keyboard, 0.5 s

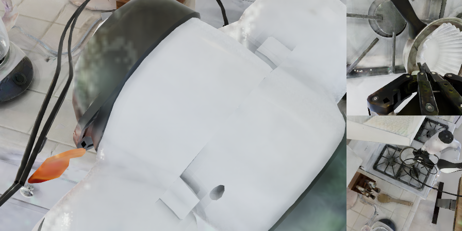R 182 756 717, 7 95 29, 24 -30 93, 3. Camera 852, 1 73 68, 100 -1 0

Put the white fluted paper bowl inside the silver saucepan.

> a1 f1 z13
